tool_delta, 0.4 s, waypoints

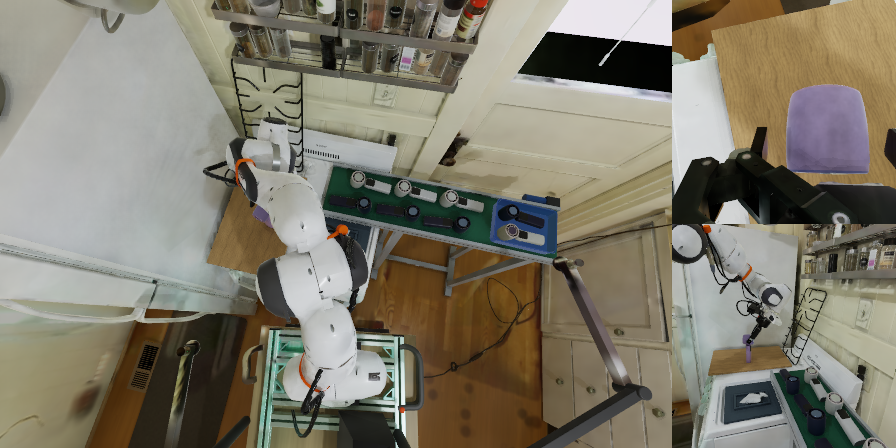R -275 984 368, -27 82 -50, -88 0 47, 86. Camera 1152, -1 95 31, 100 1 0

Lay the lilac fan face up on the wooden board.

R503499500500498500501
